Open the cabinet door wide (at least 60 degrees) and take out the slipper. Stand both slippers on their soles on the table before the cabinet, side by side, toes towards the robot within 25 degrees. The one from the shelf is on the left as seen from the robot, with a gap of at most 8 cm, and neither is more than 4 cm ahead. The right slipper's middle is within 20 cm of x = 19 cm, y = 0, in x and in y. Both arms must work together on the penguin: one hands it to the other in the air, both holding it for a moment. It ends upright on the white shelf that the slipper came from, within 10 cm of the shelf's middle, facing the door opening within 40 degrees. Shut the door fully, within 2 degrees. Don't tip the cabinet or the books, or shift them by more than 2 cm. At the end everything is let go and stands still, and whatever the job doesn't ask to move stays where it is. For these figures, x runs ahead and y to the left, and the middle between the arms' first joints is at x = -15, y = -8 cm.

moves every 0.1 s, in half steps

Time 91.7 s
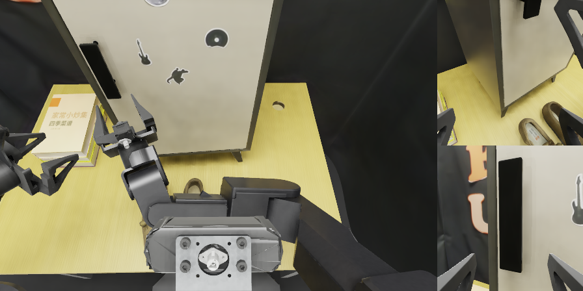C559 R445604333459465585590500543066e532638296 L415621317548537579585500448099e357562223

R493510479
R494510481
R494510481
R496508486
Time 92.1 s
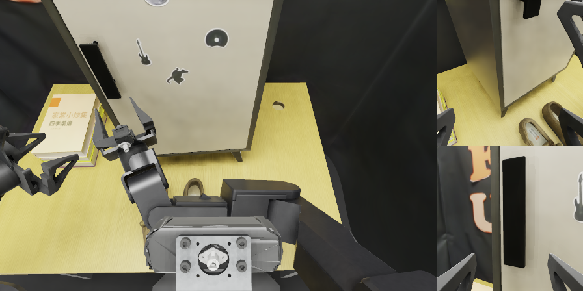C559 R445605331458466584590500544066e532639296 L415621317548537579585500448099e357562223

R499504492
R500500496
hold
hold
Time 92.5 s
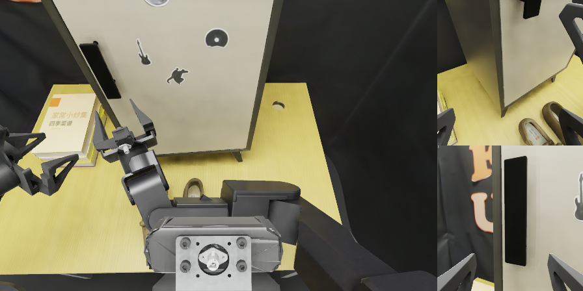C559 R445605330458466584589500545066e533639296 L415621317548537579585500448099e357562223

hold
hold
hold
hold
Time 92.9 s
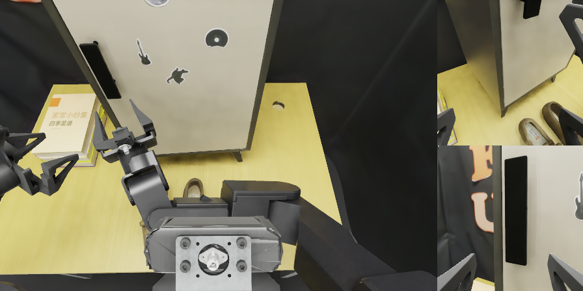C559 R445605330458466584589500545066e533639296 L415621317548537579585500448099e357562223

hold
hold
hold
hold
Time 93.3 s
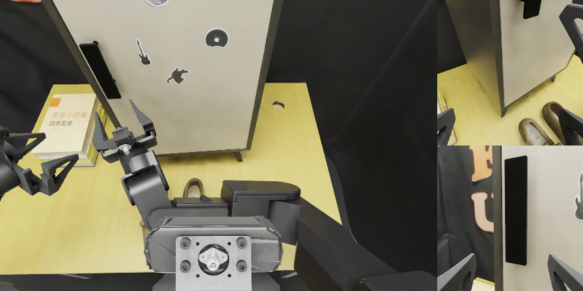C559 R445605330458466584589500545066e533639296 L415621317548537579585500448099e357562223

hold
hold
hold
hold
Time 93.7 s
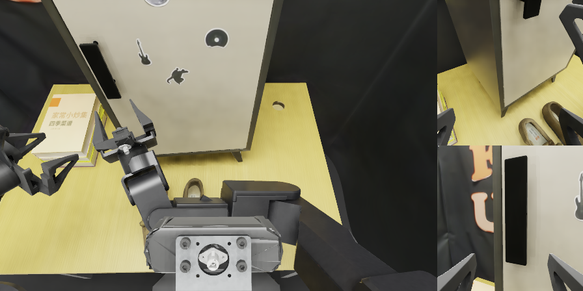C559 R445605330458466584589500545066e533639296 L415621317548537579585500448099e357562223

done
